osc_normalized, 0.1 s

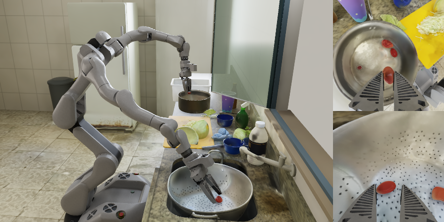R 713 -559 51, 59 -23 -78, -38 -93 -1, 67. L 533 384 292, 13 -25 -96, -58 -81 14, 27. Camera 604 -1763 920, -10 93 -34, 99 11 0

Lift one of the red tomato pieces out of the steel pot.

[0.000, 0.000, 0.000, 0.000, 0.000, 0.000, -0.16, 0.000, 0.000, 0.000, 0.000, 0.000, 0.000, 0.55]
